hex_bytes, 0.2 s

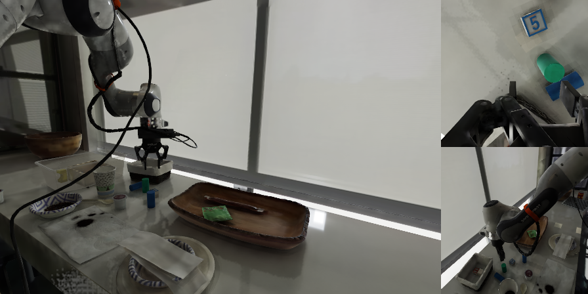R -290 296 904, -1 100 0, -92 -1 -40, 52. Camera 407, 1 21 98, 100 -3 0

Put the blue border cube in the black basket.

90782286C7FA805676642
